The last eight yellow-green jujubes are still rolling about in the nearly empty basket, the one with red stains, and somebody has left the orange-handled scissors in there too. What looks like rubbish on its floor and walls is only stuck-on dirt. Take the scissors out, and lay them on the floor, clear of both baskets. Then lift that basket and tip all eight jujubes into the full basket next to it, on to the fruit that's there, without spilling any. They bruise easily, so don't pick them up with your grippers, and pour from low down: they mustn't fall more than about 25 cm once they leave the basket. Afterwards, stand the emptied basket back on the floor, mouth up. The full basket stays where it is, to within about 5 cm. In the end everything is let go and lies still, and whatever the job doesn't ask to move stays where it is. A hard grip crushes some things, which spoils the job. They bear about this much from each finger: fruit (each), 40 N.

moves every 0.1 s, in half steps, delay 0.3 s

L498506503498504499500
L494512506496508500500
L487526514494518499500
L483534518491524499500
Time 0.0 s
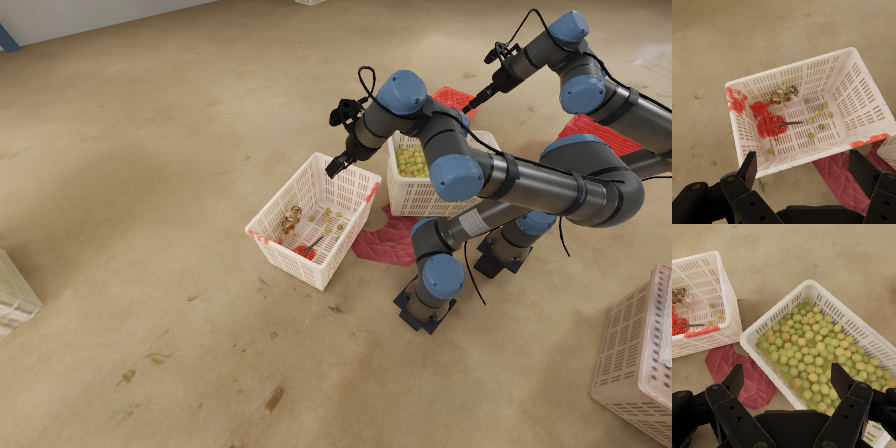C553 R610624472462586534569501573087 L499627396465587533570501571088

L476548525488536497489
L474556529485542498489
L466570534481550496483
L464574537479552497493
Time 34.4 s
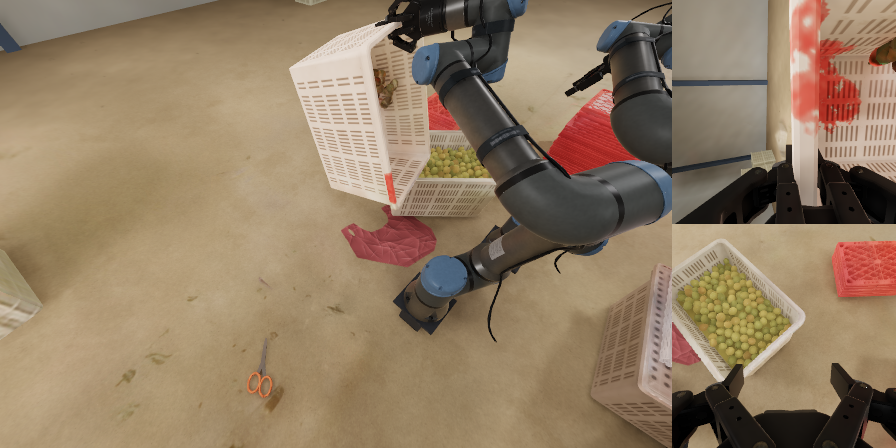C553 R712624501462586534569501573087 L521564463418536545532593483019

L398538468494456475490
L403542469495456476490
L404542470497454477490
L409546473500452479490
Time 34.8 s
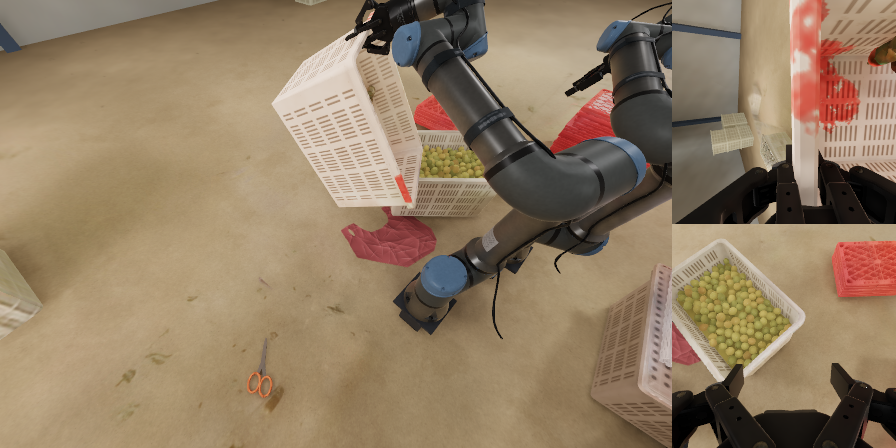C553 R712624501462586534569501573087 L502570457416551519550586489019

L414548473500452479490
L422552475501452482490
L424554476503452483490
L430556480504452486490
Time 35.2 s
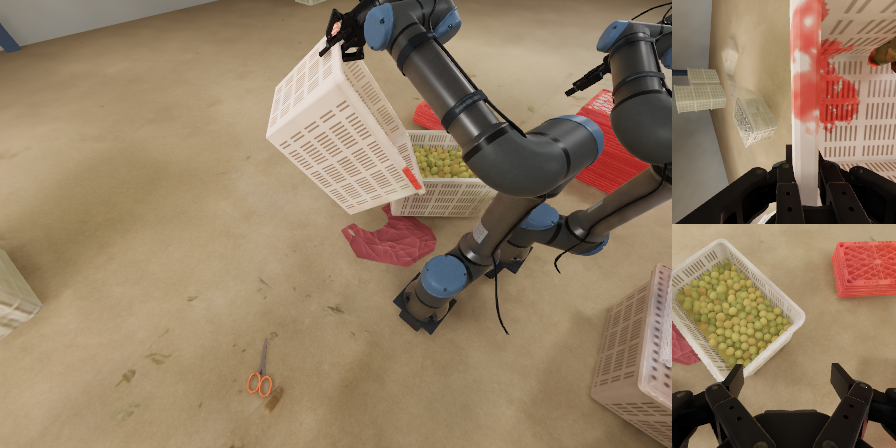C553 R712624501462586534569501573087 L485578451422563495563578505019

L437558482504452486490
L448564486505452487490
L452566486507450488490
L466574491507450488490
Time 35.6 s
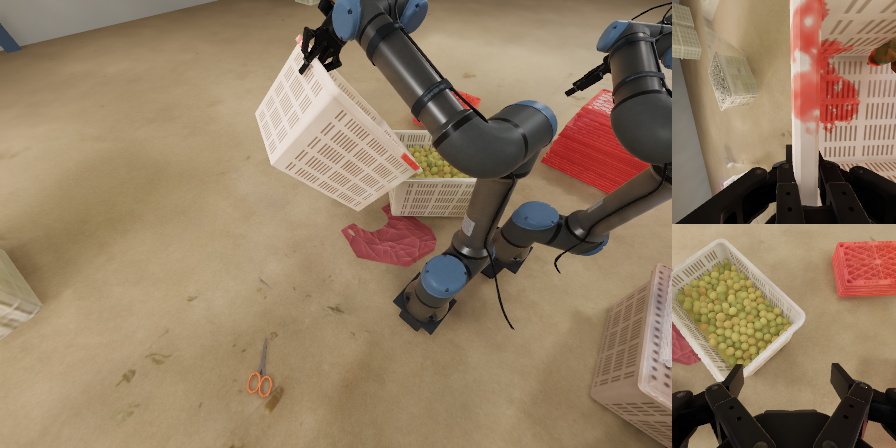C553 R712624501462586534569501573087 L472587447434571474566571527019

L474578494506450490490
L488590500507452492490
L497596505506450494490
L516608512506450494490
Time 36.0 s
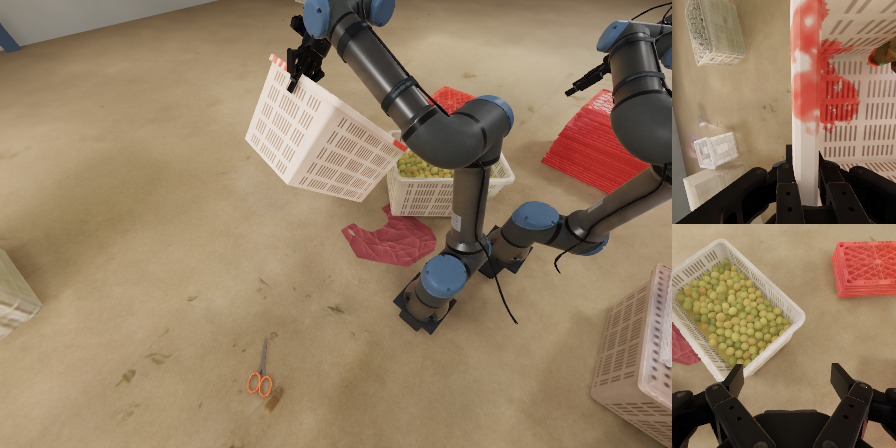C553 R712624501462586534569501573087 L464599445451577459559564549019

L530616515506450494490
L549620519505456496490
L558620524502460497490
L563612523499468497490
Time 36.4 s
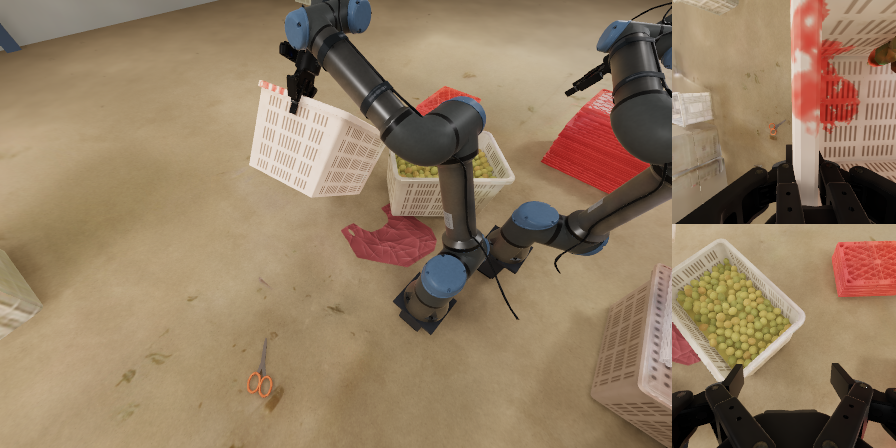C553 R712624501462586534569501573087 L464617446468580449542560568019

L561606519498472499490
L547590495500480500490
L534574474500484500490
L512554433501492498490
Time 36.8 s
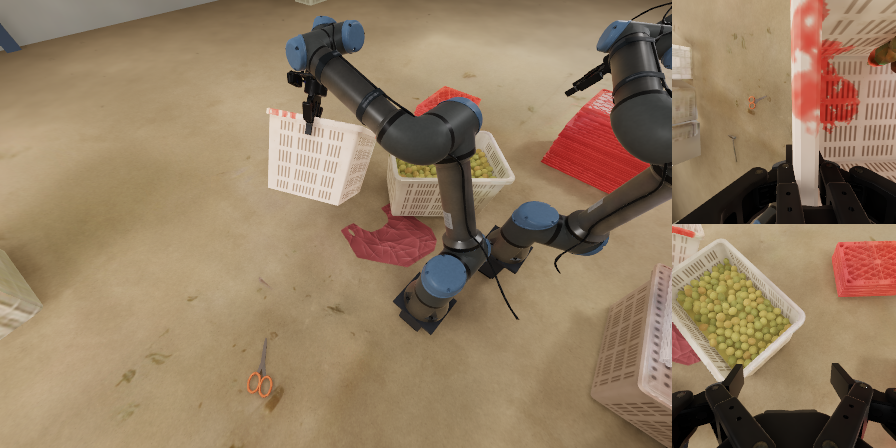C553 R712624501462586534569501573087 L475638450483581445525558578019

L497546410503494499490
L482538388507498500490
L477536385510500499490
L475538381514500496490
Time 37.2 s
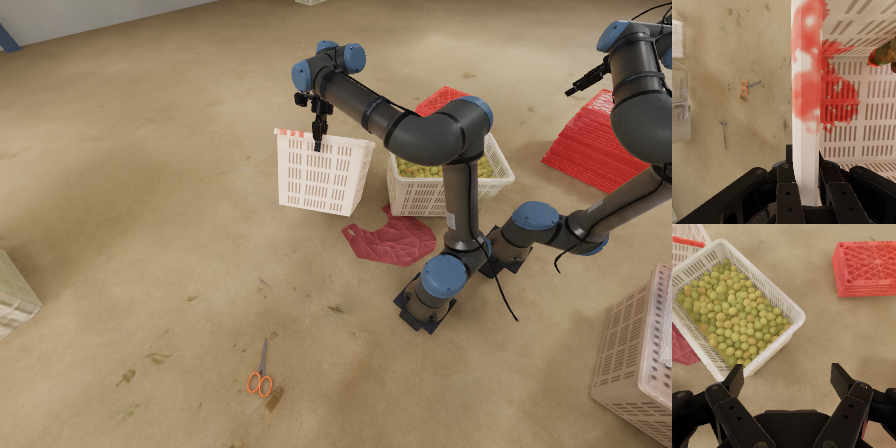C553 R712624501462586534569501573087 L480651444488582444518558580019

L476544382516500496490
L477548385519500495490
L478552387519500495490
L478556390519500495490
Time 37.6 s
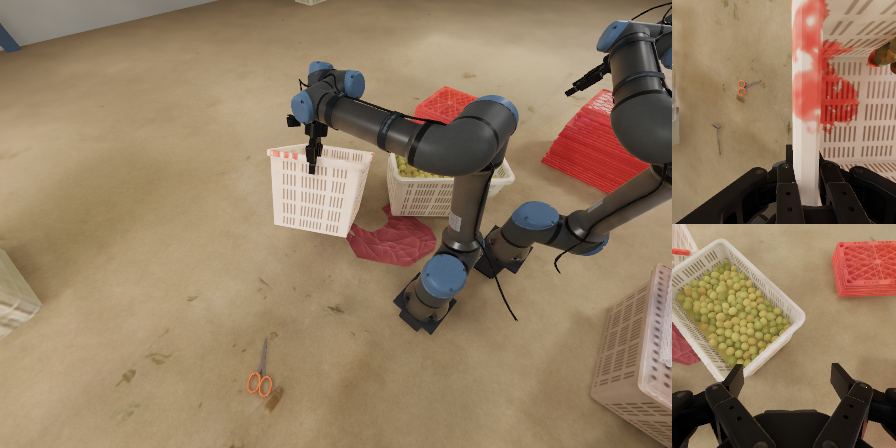C553 R712624501462586534569501573087 L475659423489586450518552584019

L479560393519500495490
L479564393522500494490
L478566395522500494490
L481572398522500494490
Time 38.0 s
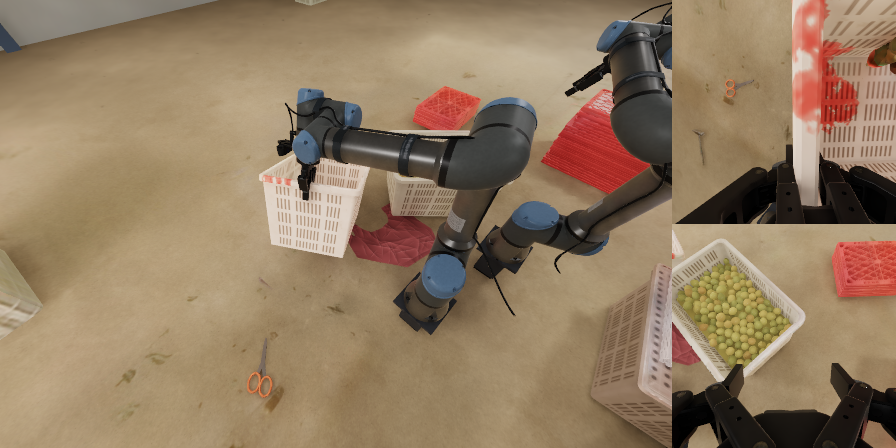C553 R712624501462586534569501573087 L471668402491592461519540589019

L481574401522500494490
L482580404522500494490
L481582406522500494490
L484586412522500494490
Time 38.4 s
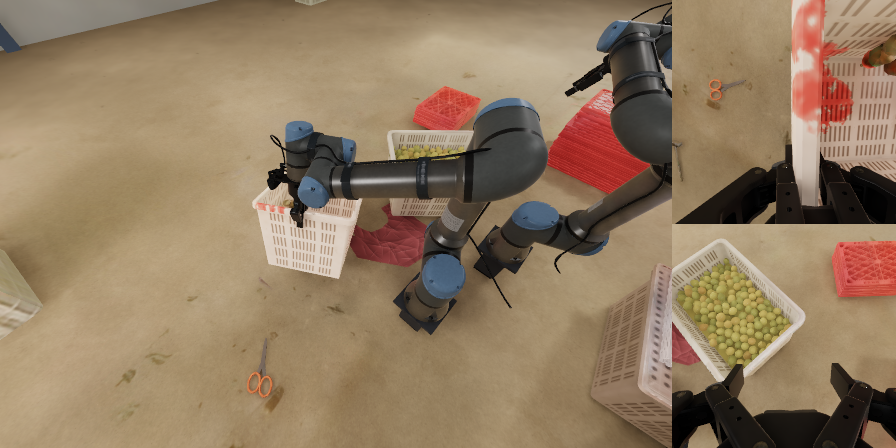C553 R712624501462586534569501573087 L467680383494596474521527594019

L485586415523500493490
L488584426522500494490
L488580433520500493490
L493568449516500496490
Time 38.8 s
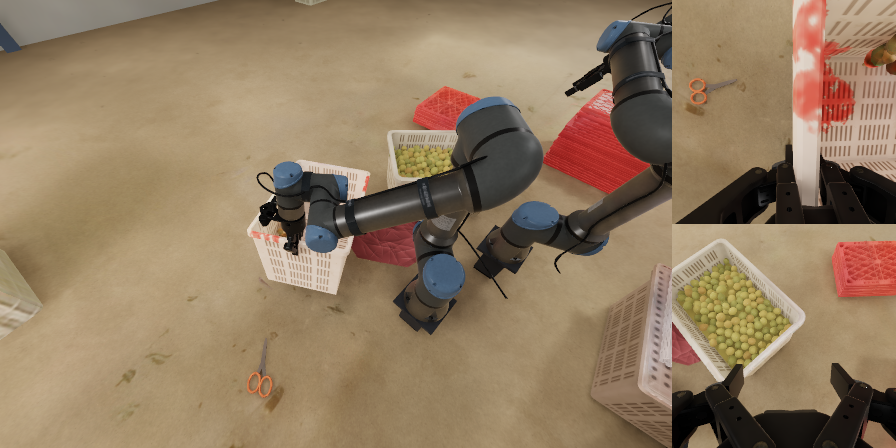C553 R712624501462586534569501573087 L463695366497599488521513597019

L495558458514500496490
L498542471511500497490
L498536476509498496490
L499526486506500497490
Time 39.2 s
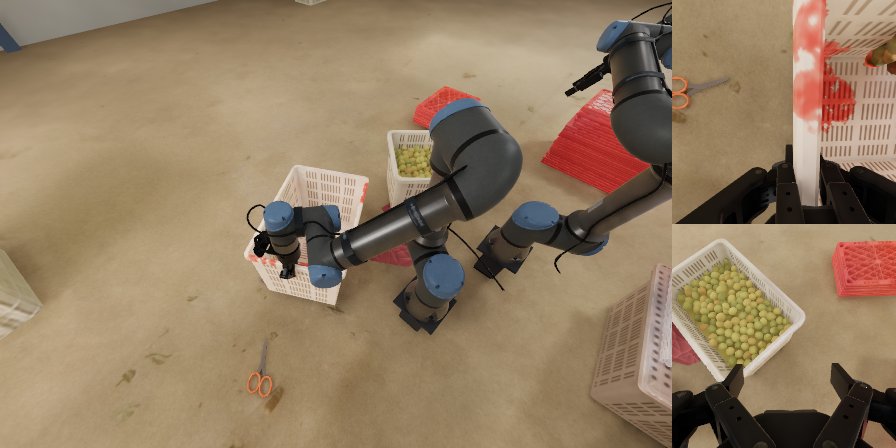C553 R712624501462586534569501573087 L460708354500600500522500598019

L500522488
L502514492
L503512495
L504508498
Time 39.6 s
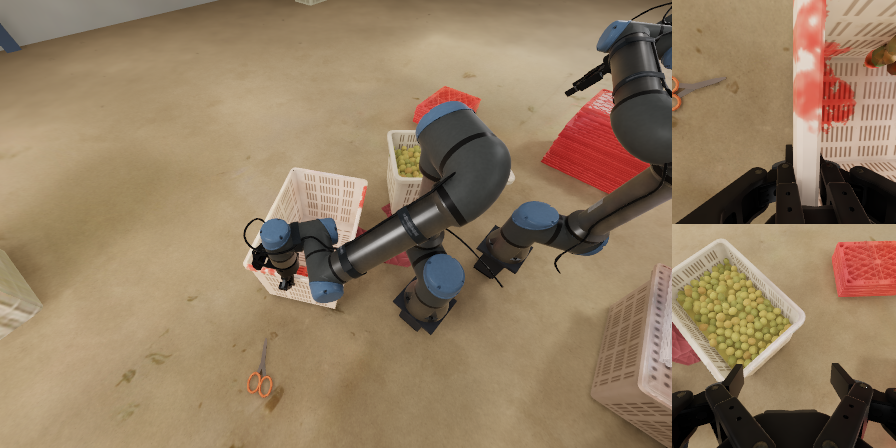C553 R712624501462586534569501573087 L459714350501600505521495598019

L503506499
L504504500
L504504500
L504504500
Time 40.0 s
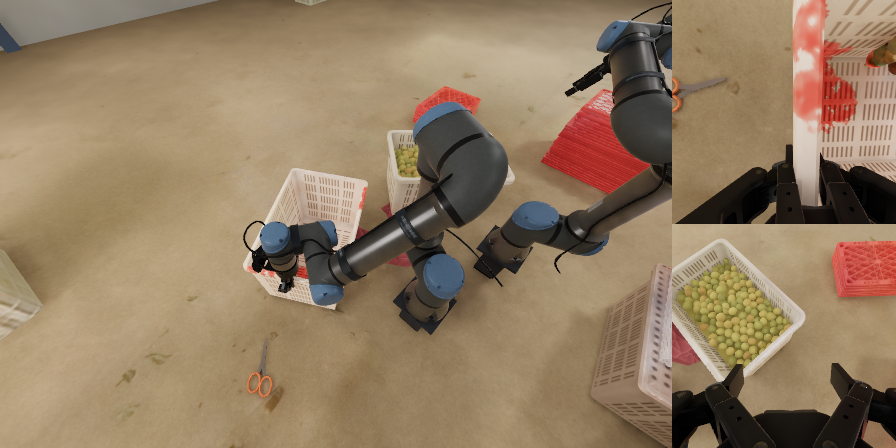C553 R712624501462586534569501573087 L459715349500600505522495598019

L502502501
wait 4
L499500502502500501536
L500500500502500501536
L500500500500500500536
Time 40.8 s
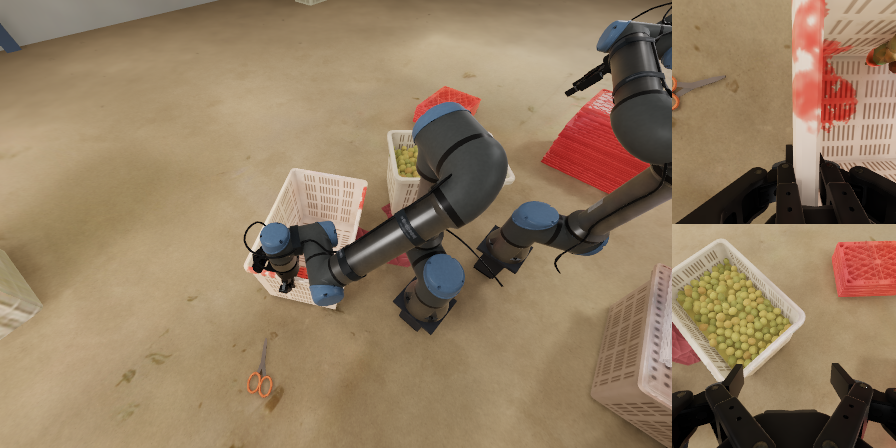C553 R712624501462586534569501573087 L460716349501600505522495598019

L501500498498500499525
L501500498500500500513
hold
hold
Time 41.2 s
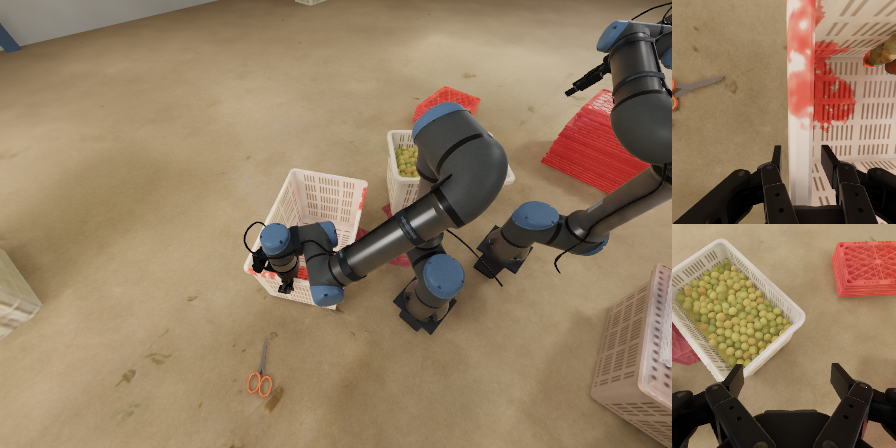C553 R712624501462586534569501573087 L460715349501600506522494597048

hold
hold
hold
hold
